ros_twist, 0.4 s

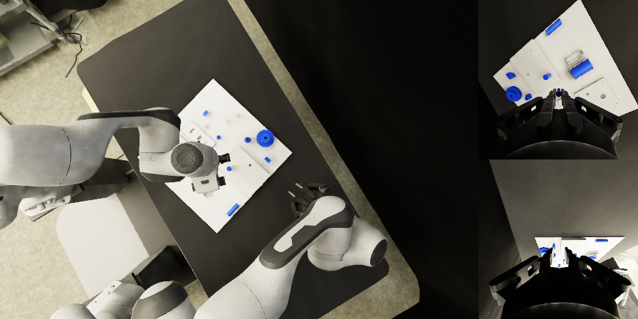R 676 -209 129, -17 57 -81, -96 -27 1, 25. L 502 7 107, 10 -4 -99, -93 34 -11, 12. Camera 546 -74 1176, 3 4 -100, 85 -52 0

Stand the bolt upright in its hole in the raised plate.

right_twist: {linear: {x: 0.000, y: 0.000, z: 0.000}, angular: {x: 0.00, y: 0.00, z: 0.00}}
right_gripper: {position: 0.025}
left_twist: {linear: {x: 0.092, y: -0.074, z: -0.002}, angular: {x: -0.03, y: -0.08, z: 0.00}}
left_gripper: {position: 0.000}
